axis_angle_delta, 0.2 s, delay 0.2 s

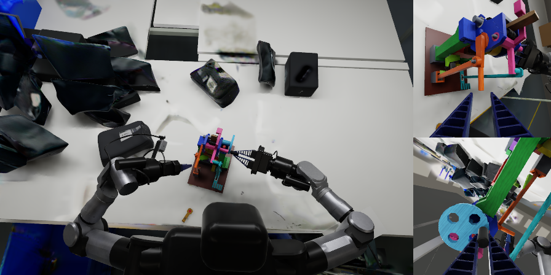R 412 -85 247, 37 91 -18, -83 23 -50, 16. L 340 118 291, 37 -72 -59, -21 -68 70, 30. Camera 55 48 1298, 38 0 -93, 4 -100 2

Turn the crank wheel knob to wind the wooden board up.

right position: 0.8 -0.1 3.0; rotation: 0.81 -0.58 0.07 0.7; gripper: 1.0
left position: 0.0 0.0 0.0; rotation: 0.99 -0.10 -0.08 0.1; gripper: 3.0
